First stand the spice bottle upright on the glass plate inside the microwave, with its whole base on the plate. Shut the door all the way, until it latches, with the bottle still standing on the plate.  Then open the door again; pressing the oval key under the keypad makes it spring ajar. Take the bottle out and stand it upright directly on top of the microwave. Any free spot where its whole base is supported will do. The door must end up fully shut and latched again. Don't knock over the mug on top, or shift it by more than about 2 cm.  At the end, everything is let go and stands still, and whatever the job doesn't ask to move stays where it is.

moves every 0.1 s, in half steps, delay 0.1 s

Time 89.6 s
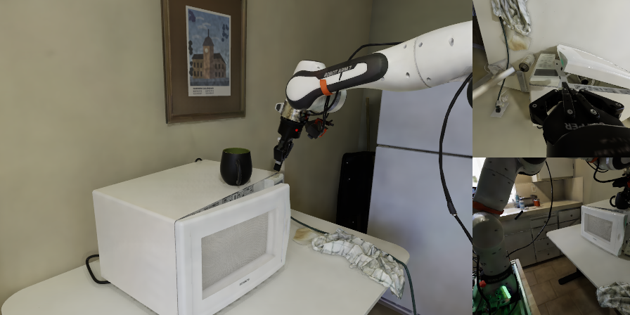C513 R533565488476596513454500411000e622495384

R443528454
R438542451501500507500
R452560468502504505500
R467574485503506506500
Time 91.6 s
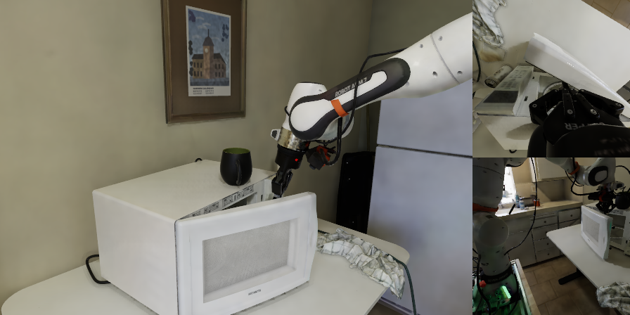C513 R528582453479598507457497410000e626486370

R511502429505506496500
R505502421503506495500
R498502410503506495500
R494500404503506495500
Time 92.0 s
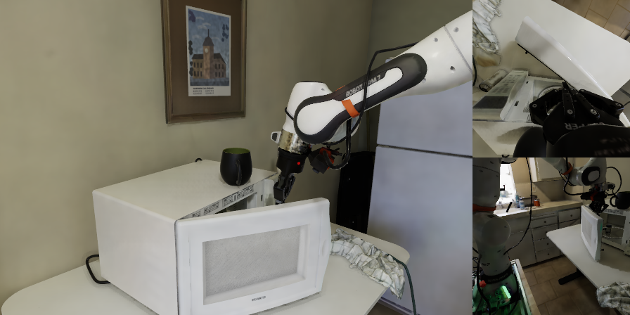C513 R528582442482598506457498410000e629483366

R495500411501506494500
R491500409501506494500
R490500409499506493500
R491500423501506494500
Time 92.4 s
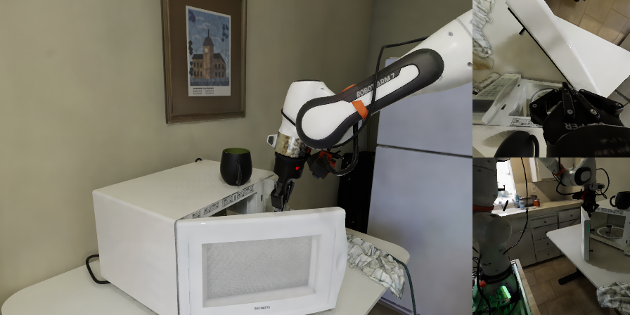C513 R526582428485599505456498410000e631481363

R488500419500506496500
R488500417501506494500
R492500437500506496500
R492498439500504496500
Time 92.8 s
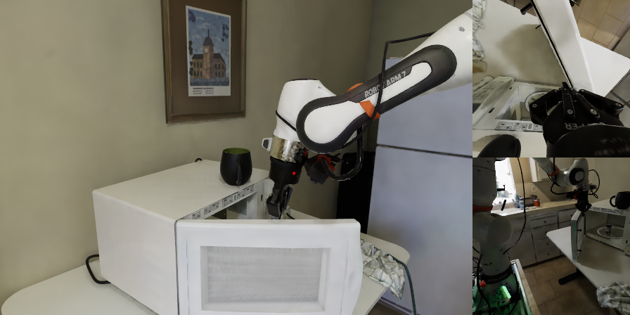C513 R523582416487599504456498410000e631480360

R492498442502504496500
R494498477504496500500
R497496510507488504500
R498498551508474511500
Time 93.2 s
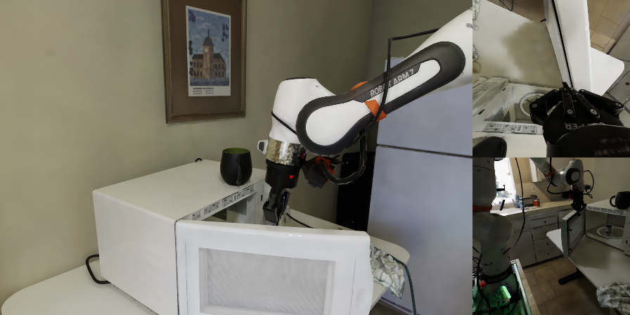C513 R520582409488599503458498409000e631480359

R495498583511464517500
R493512598511460526540
R492528597508462531540
R491532572506472528540
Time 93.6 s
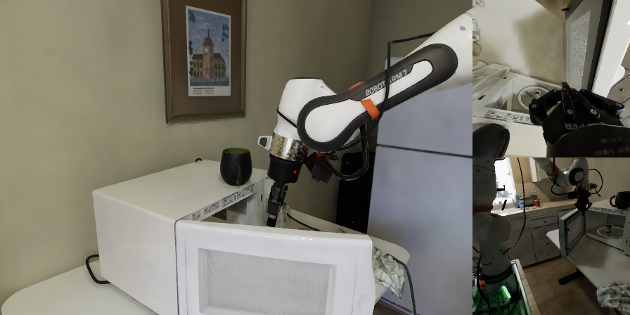C513 R521581419481598504474499403007e632480361

R491548563507476529540
R489558560507478533540
R490562558507482533540
R499570567507484533537
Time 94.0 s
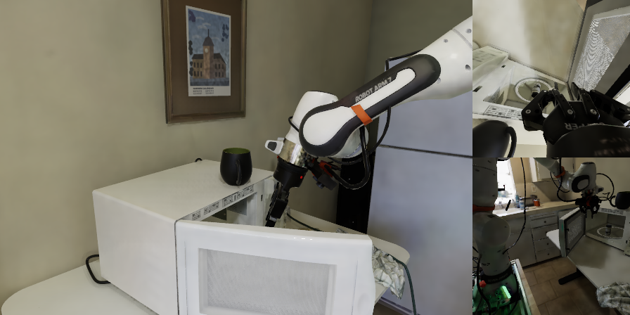C513 R521587429466594501489497401044e632481365

R502572573507484533527
R501568571506484532518e484530564
R492570575506488535509e481538574
R484572577506492535500
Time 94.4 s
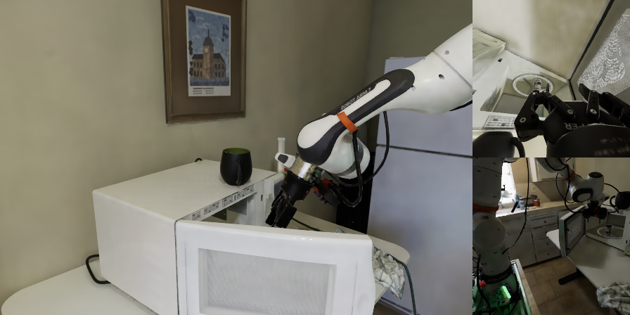C513 R521596437451587497499496400076e630484371

R476570576506496535500
R456570574506504535500
R439570572505512537500
R433566567506516532500
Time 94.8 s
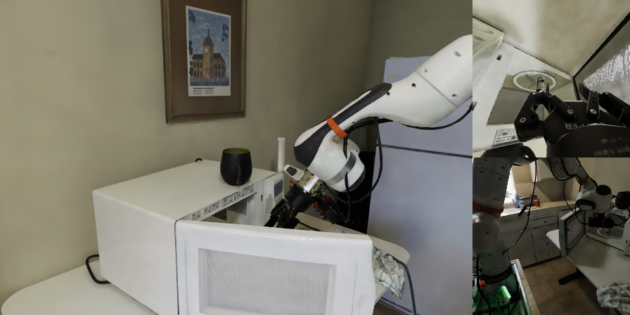C513 R519604445436577495504497400076e628490382

R423566561506522531500
R415564559506528528500
R418560552505530525500
R427558548505528521500
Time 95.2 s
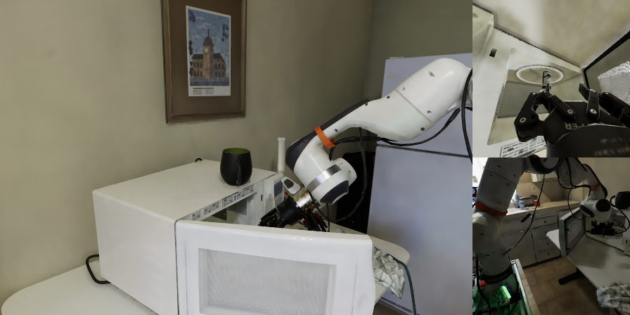C513 R509611451423564502496498400076e624499391

R440556545505526516500
R453550543504524514500
R462546539504522509500
R470544532502518505500
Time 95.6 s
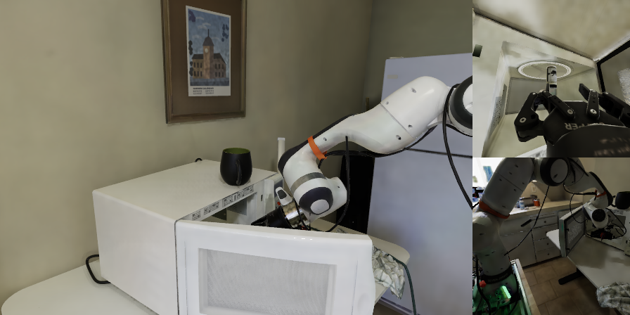C513 R499615454417554510487499401076e619508395

R481538524502514501500
R484538517501512498500
R487536516501512498500
R488538514501512498500
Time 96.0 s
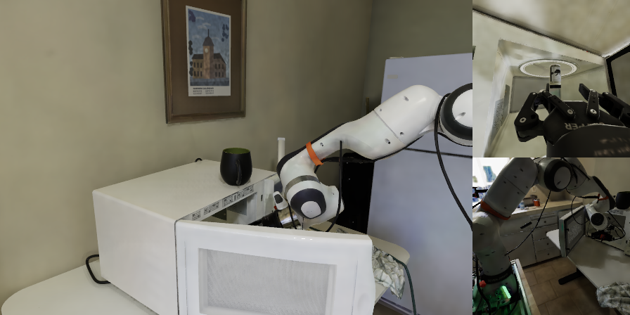C513 R495616457415550515482499402076e617512397

R490540515501512498500
R491540513501510498500e463528480
R493540512502510496500e463524476
R496534507502506496500
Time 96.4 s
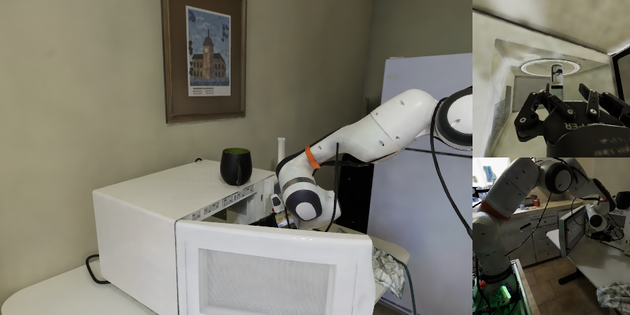C513 R493618458414548518478499402076e615515396

R498530504500506496500
R502526505
R507526508497504496500
R509528509497504496500
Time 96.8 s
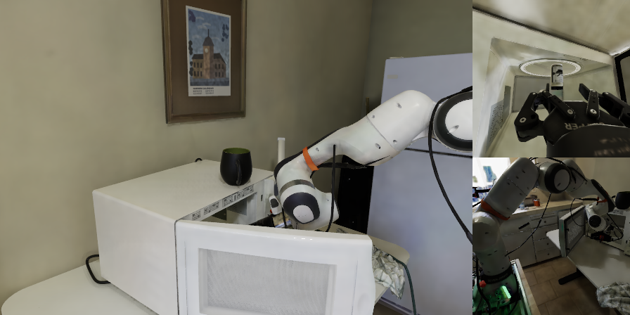C513 R491618458414547520478500403076e612515394

R508528506497504496500
R507526504
R502518501
R500508500
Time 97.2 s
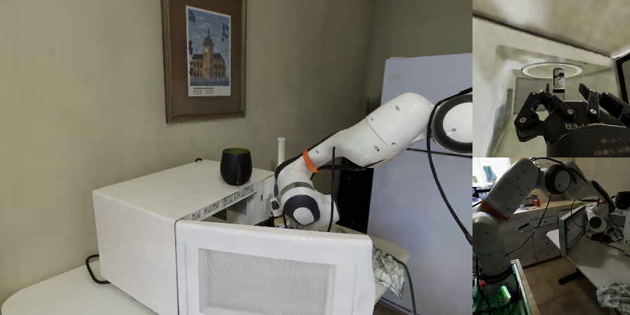C513 R493621459415549520477500403076e612516395

hold
hold
hold
hold
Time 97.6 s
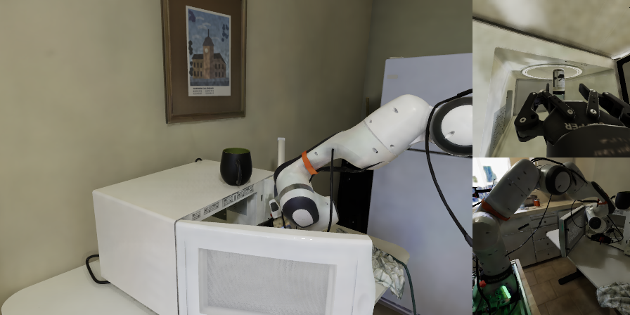C513 R492622459415549520476499403076e611517394

hold
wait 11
R478504502501502503500
R458508507503504506500
R436514514504504509500
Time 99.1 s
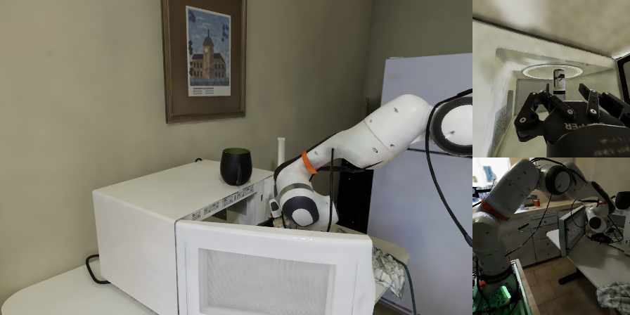C513 R492622459415549521475499403076e610518394

R420524523506504510500
R422532527507504508500e444590482
R430536531506504506500e445592480
R435534529504504505500
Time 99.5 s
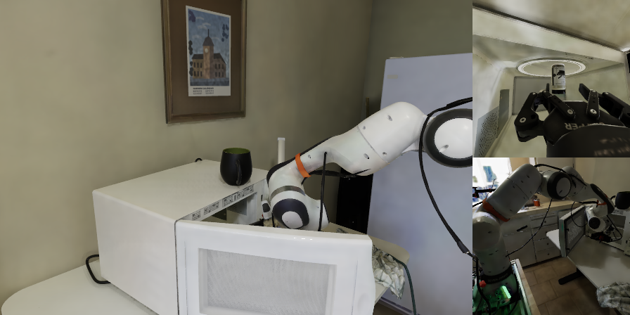C513 R484622460414545523474498404076e606523393

R435528525
R440526527
R446528530
R459526526
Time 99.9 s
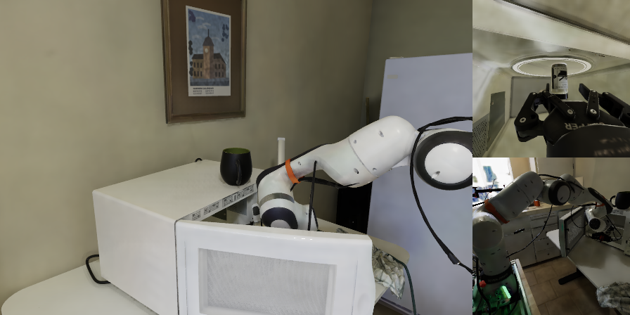C513 R476623462413543524472498404076e601531390

R471524521
R483522516
R488520514
R492518511504498497460
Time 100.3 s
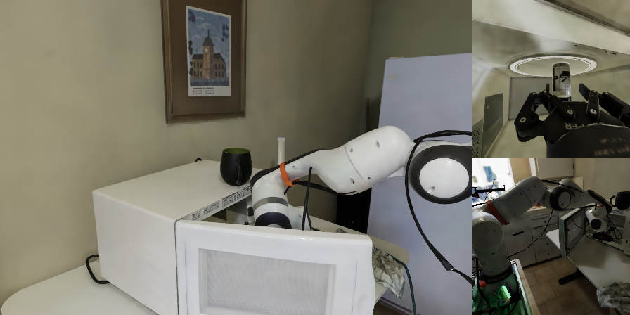C513 R473624463413543525472498404076e600537390

R494516511504498497460
R494516506503498499460
R495512504502498501460
R497506501500498500460
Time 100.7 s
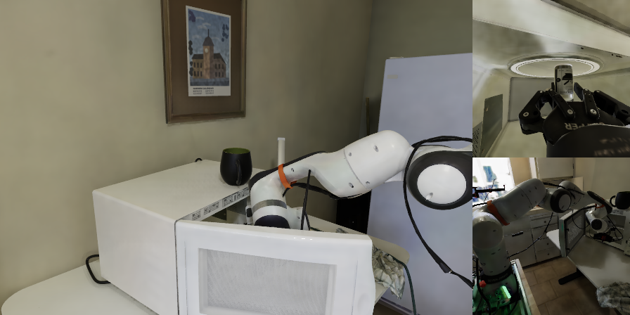C513 R472626464413543525472499404049e599540390

R497500501500500500460
R501500498500500500460
R501500498500500500460
R504502497
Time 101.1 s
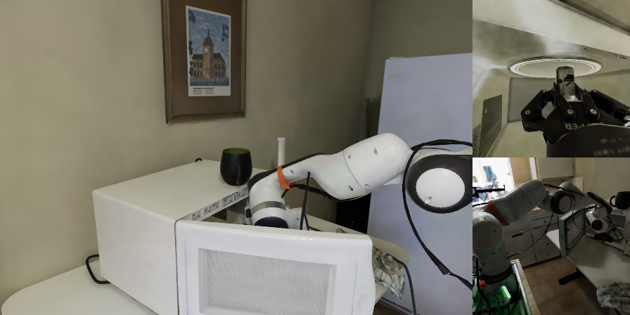C513 R471626465413543525472500404043e599541390

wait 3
R506490497
R509480496
R517464493
R524448492500498500490
R551446484500492500490
R577448478500486500490
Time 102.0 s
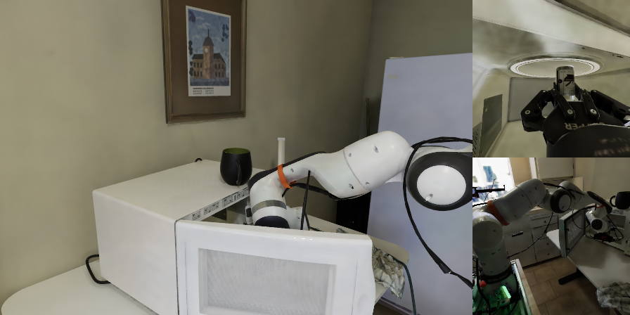C513 R472625464413544524473500404043e600539390

R571456477501486503490
R583460467500484504490
R590462457500482504490
R598464448499478506490
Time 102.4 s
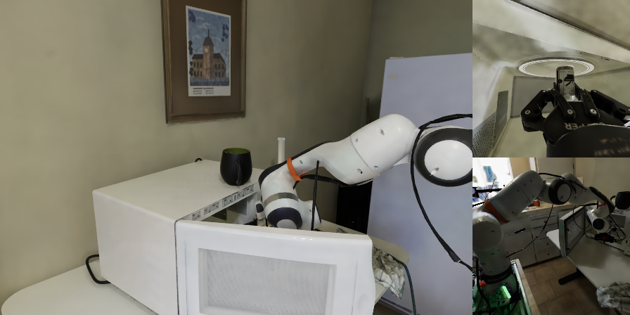C513 R482624464413545521477501403043e604528392

R580460452499482506490
R583458449499480506490e552400491
R587456446500478504490e552402487
R596458442500476504490
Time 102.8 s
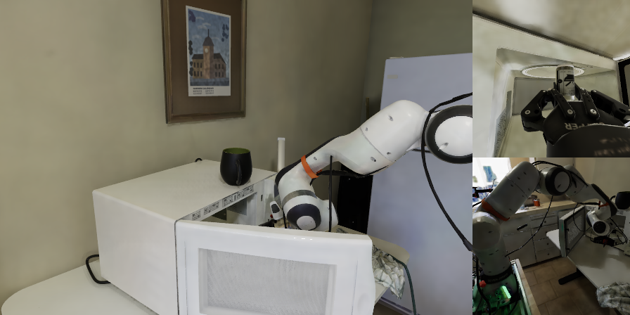C513 R493623461412545515483499402043e610518393

R579460449500480504490
R582448448500480504490
R583438446502478505490
R586432444502476505490
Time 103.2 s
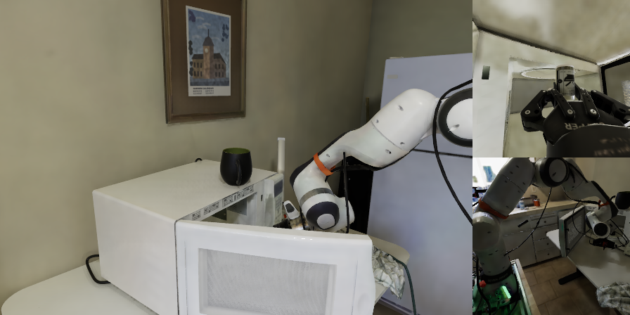C513 R504623457411546509490499401043e615510393

R582400439501478507490
R575370435501480507490
R549338433501486507490
R531362442499490506490
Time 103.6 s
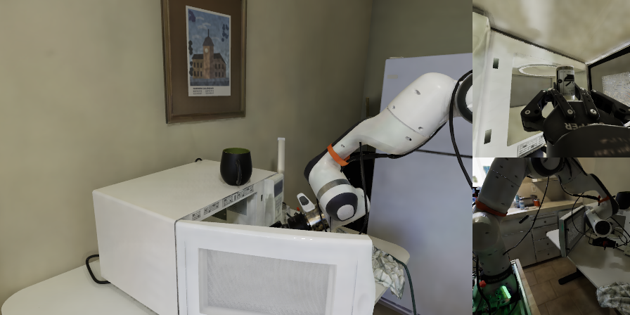C513 R514614453411545502498500400043e622501390

R516352440497492505490
R508352441498492504490
R502340440496494503490
R497330442
